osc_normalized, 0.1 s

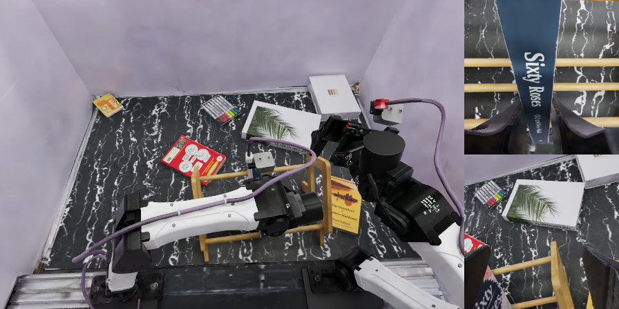R 249 -241 335, 97 -3 -24, -9 -97 -24, 93. L 164 -69 178, 71 5 -70, 11 -99 5, 22. Camera -119 4 830, 56 -1 -83, -4 -100 -2

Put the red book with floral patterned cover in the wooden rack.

[0.000, 0.000, 0.000, 0.000, 0.000, 0.000, -0.99, -0.018, 0.021, -0.020, 0.031, 0.023, -0.003, 0.09]
